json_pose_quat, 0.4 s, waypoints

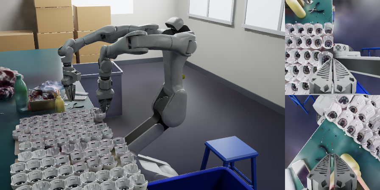R 313 -405 76, -2 3 -100, 78 63 0, 13. L 163 -55 101, -1 -24 -97, -100 1 0, 3. Base. Camera 549 1662 847, -32 -88 -34, -94 35 0
{"right": {"position": [0.313, -0.405, 0.076], "rotation": [0.018, -0.433, -0.901, -0.008], "gripper": 0.013}, "left": {"position": [0.163, -0.055, 0.101], "rotation": [0.088, 0.700, -0.704, 0.085], "gripper": 0.003}, "base": [0.000, 0.000, 0.000]}

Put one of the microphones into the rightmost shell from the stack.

{"right": {"position": [0.312, -0.398, 0.072], "rotation": [0.019, -0.440, -0.898, -0.012], "gripper": 0.014}, "left": {"position": [0.165, -0.064, 0.098], "rotation": [0.088, 0.700, -0.703, 0.085], "gripper": 0.000}}
